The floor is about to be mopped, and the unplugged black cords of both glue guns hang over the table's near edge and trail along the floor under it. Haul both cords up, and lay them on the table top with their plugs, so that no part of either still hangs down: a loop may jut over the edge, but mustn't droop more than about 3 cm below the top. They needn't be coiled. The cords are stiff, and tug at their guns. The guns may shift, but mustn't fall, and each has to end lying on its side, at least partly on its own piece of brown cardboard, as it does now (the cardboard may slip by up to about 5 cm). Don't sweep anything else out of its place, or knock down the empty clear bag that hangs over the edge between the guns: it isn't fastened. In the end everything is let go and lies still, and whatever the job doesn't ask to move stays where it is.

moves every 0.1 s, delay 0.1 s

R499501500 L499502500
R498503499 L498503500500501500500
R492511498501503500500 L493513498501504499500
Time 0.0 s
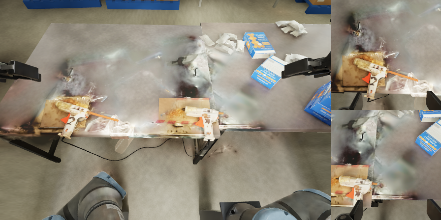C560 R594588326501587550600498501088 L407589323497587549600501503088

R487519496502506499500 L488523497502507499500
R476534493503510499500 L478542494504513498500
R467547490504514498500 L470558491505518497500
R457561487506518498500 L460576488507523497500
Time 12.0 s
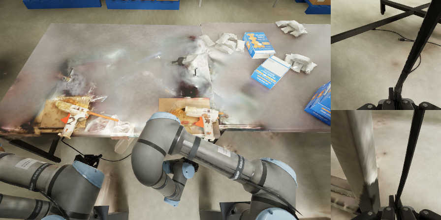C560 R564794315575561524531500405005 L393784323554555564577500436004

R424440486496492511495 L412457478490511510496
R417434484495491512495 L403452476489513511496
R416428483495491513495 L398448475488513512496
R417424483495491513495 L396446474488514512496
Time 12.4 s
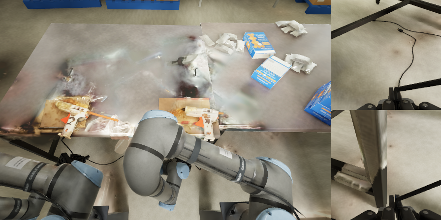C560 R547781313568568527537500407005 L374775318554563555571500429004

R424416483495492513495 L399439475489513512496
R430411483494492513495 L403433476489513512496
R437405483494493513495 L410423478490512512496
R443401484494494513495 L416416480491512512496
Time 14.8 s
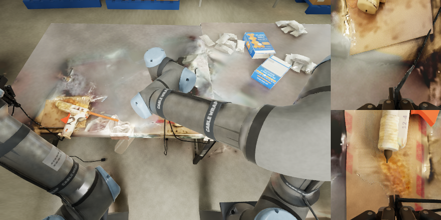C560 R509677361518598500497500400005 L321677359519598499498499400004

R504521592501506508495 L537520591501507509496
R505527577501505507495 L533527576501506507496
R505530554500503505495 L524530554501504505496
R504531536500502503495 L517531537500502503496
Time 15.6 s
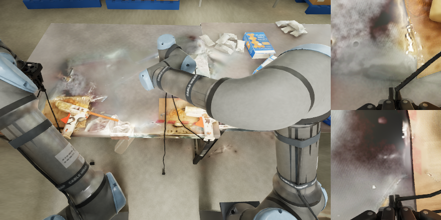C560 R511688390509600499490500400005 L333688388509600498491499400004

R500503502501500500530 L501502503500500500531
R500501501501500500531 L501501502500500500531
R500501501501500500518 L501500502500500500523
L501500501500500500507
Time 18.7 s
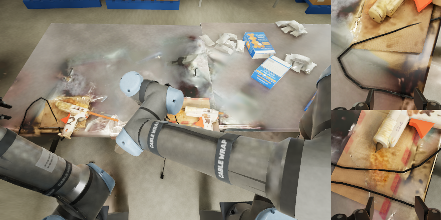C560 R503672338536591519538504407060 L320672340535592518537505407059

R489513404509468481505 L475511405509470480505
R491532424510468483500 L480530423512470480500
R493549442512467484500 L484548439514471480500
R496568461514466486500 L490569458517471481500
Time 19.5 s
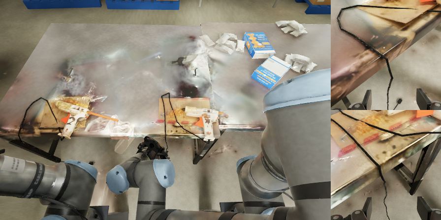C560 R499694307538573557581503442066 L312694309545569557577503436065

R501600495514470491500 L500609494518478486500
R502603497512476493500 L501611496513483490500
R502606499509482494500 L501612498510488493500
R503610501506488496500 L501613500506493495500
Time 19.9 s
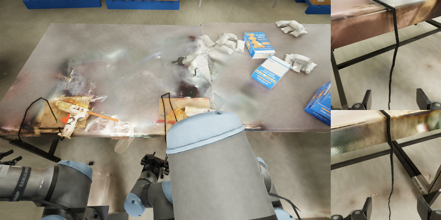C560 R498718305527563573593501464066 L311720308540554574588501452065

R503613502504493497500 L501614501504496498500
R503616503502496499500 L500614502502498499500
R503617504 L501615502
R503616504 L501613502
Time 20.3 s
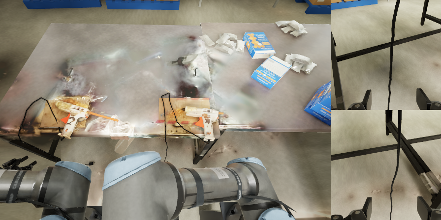C560 R498745306523559577596500472066 L311747308538550578590500456065

R503614504 L501610502
R503600504 L501597502
R504587504 L501584502
R503563503 L501561502
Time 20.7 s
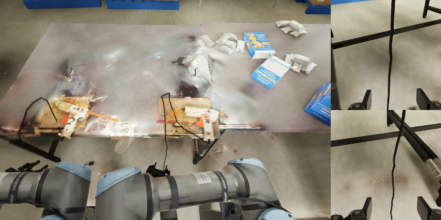C560 R498772306522559578596500472066 L311773308537550578590501457065

R503543502 L501542502
R502526502 L501525502
R502514501 L501514501
R502507501 L501507501
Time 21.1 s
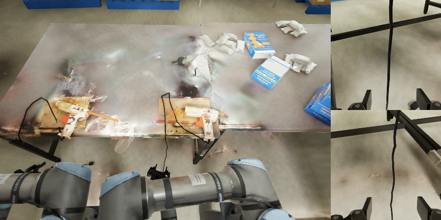C560 R499784307522559578596500472066 L312785309537550578590501457065

R501504501 L500504501
R501502501 L500502501
hold
hold
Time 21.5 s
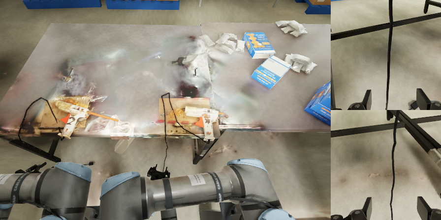C560 R499785307522559578596500472066 L312786309537550578590501457065

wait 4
R501501503 L500501501
R502501506 L501503502
R508505520 L502508510500500499494
R512509533 L503514516500500499494
R517513547500499499493 L505518522500500499489
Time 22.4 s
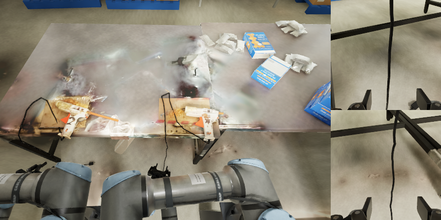C560 R500786309522559578596500472066 L312787310537550578590500457065

R521517558500499499493 L506520526500500499489
R522520560500499499487 L508520527500500500487
R521522559500500500487 L510519527500500500490
R518523552500500500486 L510517525500500500489
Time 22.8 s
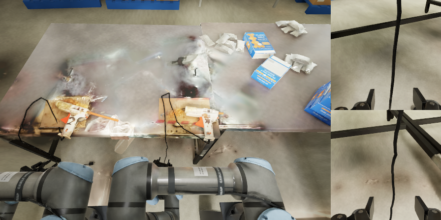C560 R504790321522559578596500473059 L313792315538550578590500457055

R515524546500500500487 L510515523500500500491
R511519534500500500464 L508511518500500500467
R508515524500500500465 L506508513500500500469
R505509514500500500460 L504505508500500500460
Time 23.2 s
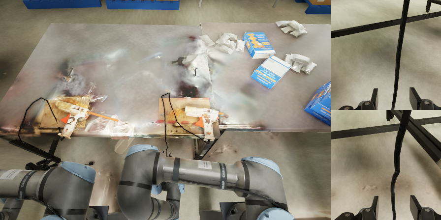C560 R508795333522559578596500473046 L316795321538550578590500457046

R503505508500500500460 L502503505500500500460
R501502504500500500469 L501501502500500500465
R500501502500500500483 L501500501500500500480
R500500501500500500492 L501500500500500500489
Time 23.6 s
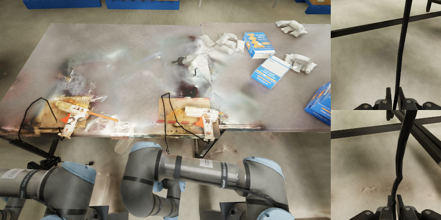C560 R509797335522559578596500473008 L316796323538550578590500457009

R500500500500500500494 L500500500500500500494
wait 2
R499498498 L501497500
R499495497 L501494499
R498482490 L500480497
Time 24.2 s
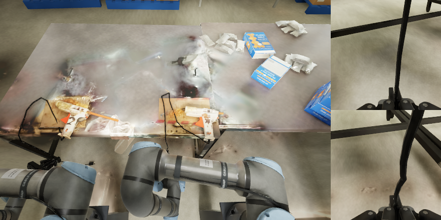C560 R509797335522559578596500473004 L316796323538550578590500457005

R497469484 L498466495
R495448474 L496443491
R495430466 L494424487
R495414458 L494407485
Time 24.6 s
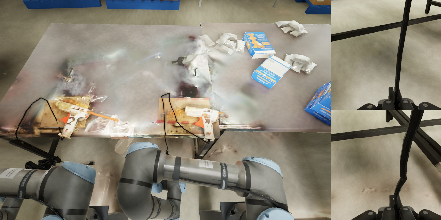C560 R508790332522559578596499473004 L317789322538549578590500456005

R495404453 L494395483
R496396454 L494388484
R497392457 L495385485
R499388466 L497383489
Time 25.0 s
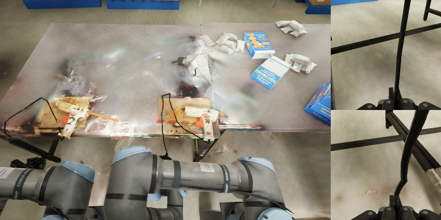C560 R507768322522559578596499473004 L315765318538549578590500456005

R500386474 L498382492
R501384483 L499382495
R502382490 L500381496
R502381495 L500381497
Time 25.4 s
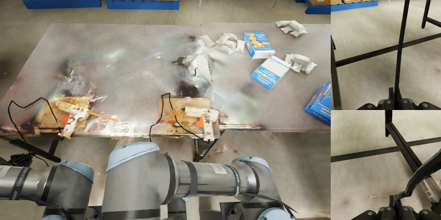C560 R506741315522559578596499473004 L314737316538549578590500456005

R503381497 L500381498
R503380499 L500381498
R503381499 L500381499
R503380499 L501381499
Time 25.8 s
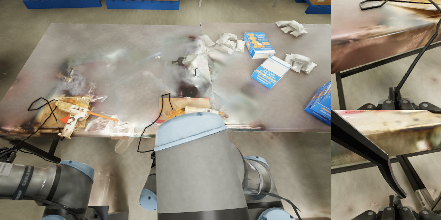C560 R506712314522559578596499473004 L314709316538549578590500456005

R503380499 L501381499499499500496
R503380500500497501496 L501381500498499501496
R502380502500494501496 L500380501497499501496
R502380504499487500496 L501381504496500502496
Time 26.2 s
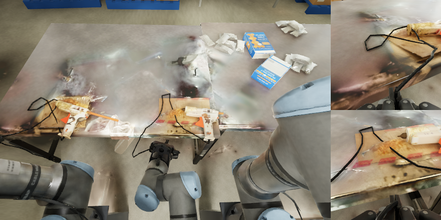C560 R506683314522559578596500473004 L314680316538550578590499457005

R502380507498482500496 L502381507494500503496
R502380509497475500496 L503381509493500504496
R503380511496471500496 L503381511492500504496
R503380512495468500496 L503381511491500505496
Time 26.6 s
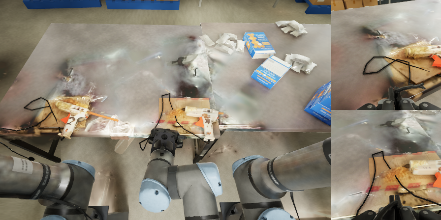C560 R506655315511560579599499487004 L314652318537554576590499457005

R503380513495466500496 L504381512491500505496
R503382512495466500496 L504383512491500505496
R503384512495466500496 L504385511491500505496
R503398510496470500496 L504399510492500504496
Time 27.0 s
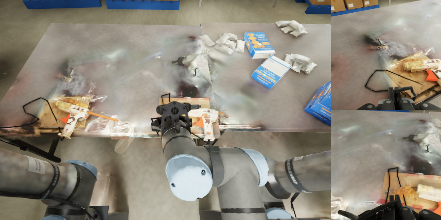C560 R506627318490565576599499514004 L315624320534561572590499457005

R503411509497473501496 L503412508493500503496
R502434506498480501496 L503436506495500503496
R501454504499486501496 L502455504497500502496
R501472502500492501496 L502473502
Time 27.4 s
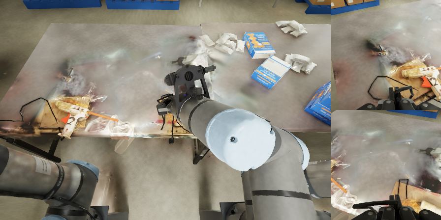C560 R506605321473567569593500536004 L315603323533566568590499457005

R500484501500496500496 L501484501
R500491500 L501491500
R500495500 L501495500
R501498500 L501497500
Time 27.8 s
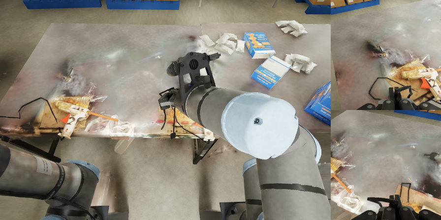C560 R506600321470567568591500541004 L315598323532566567590499457005

L500498500
L500498500
hold
hold
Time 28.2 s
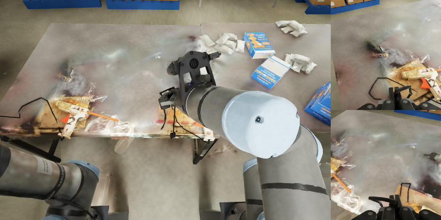C560 R507600321470567568591500541004 L315598323532567567590500457005

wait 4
R499500502 L500499500
R500499503 L500497501
R500498513 L500490507
R499497522 L500483513
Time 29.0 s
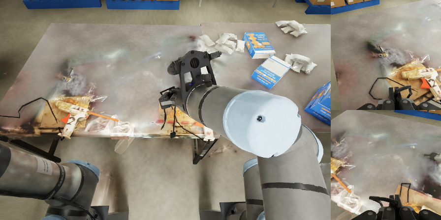C560 R507600321470567568591500541004 L315597323532567567590500457005

R500494541 L500476530
R500492557499499500496 L500470545499500500496
R500490574 L500470566
R500488587 L500471583498500501496
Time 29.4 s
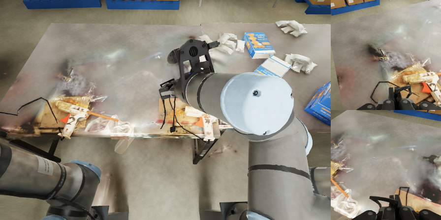C560 R507598330470567567591500541004 L316592329532567567590500457005

R501488596499500500496 L501475597
R501487601498500499496 L501479607498501501496
R501491603 L503485612498501501496
R501494604497502499496 L505490614497501501496
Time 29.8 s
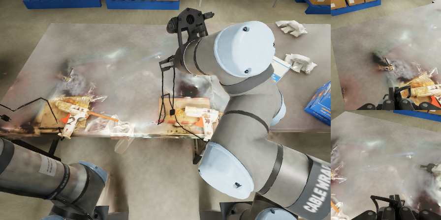C560 R507595351470568566591500541004 L316585351532568566590500457005

R500503604497504499496 L510501614496500502496
R499510603496506499496 L513511613495500502496
R497520602495508498496 L518522611495500503496
R495528600494509498496 L522531609494500503496
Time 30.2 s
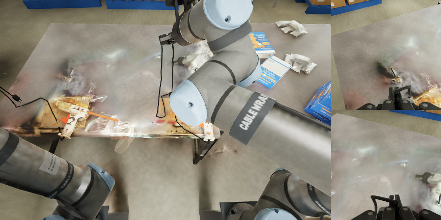C560 R506595376472570565592501539004 L317585378531571563590500457005

R494536597493510498496 L526541603493501504496
R493542594492511497496 L529548597492501505496
R491552585489512497496 L534561585490503506496
R489560577487512497496 L537570574488504507496
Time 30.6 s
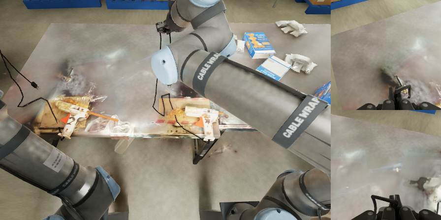C560 R505602399479574563595501531004 L323593403529575559590500456005

R486572565484512497496 L541582560486506509496
R484581555482511497496 L544590549484507510496
R483589547480511497496 L547597541483508511496
R482594541478511497496 L548601536483509511496
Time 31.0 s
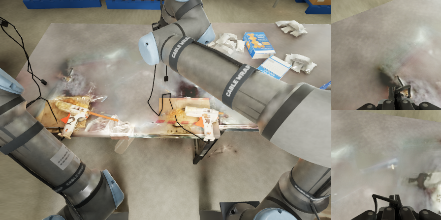C560 R502618416486582555598502521004 L333611419526583549588501452005

R481597538477511497496 L549604533482509511496
R481598535477511497496 L549605532482510511496
R481599534477511497496 L549605531482510511496
R481599534477511497496 L550605531482510511496
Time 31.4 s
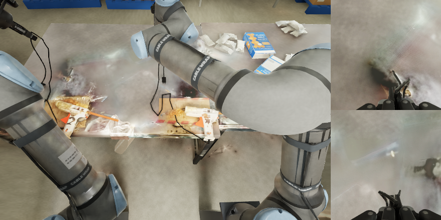C560 R497640426493591540599502512004 L345635427521592534584501445005

R482596531479510497496 L547602530483509511496
R483594529480509497496 L545600529484509511496
R487587524484507498496 L538595525487507509496
R490581520487506498496 L531590521489506508496
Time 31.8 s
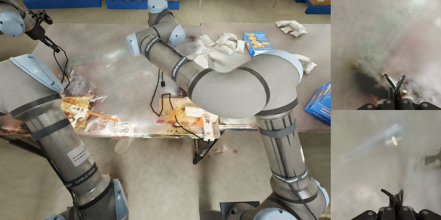C560 R492663434498597524600502503004 L356660434514597519579500439005

R494571514491504499496 L522579516492504505496
R496563510494503499496 L515571512495503504496
R498551507496502499496 L509557508497502502496
R499541504 L505546505
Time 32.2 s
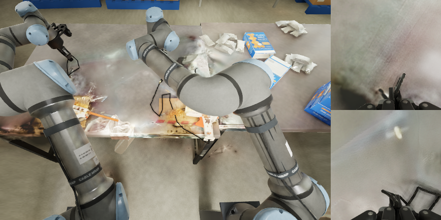C560 R491680438500599515600501499004 L362679439510599511576500435005

R500528503 L503533503
R500519502 L501523501
R500512501500500500531 L501515500499500500531
R500507501500500500531 L500509500499500500531
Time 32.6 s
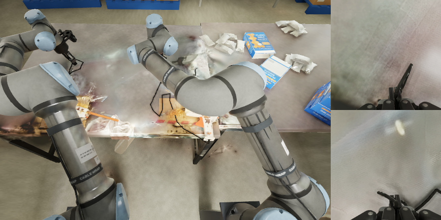C560 R490688438500599514600500499004 L363687440509599511576500435005

R500505500500500500531 L500506499499500500531
R501504499500500500531 L500505500499500500531
R501504499500500500519 L500503500500500500523
R500503499 L500503500500500500508
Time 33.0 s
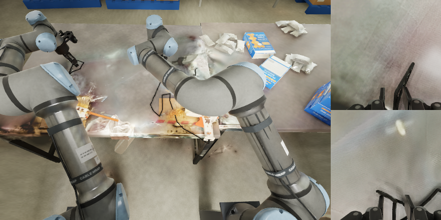C560 R490689439500599514600500499034 L363688440509599510576500435032

hold
hold
hold
hold
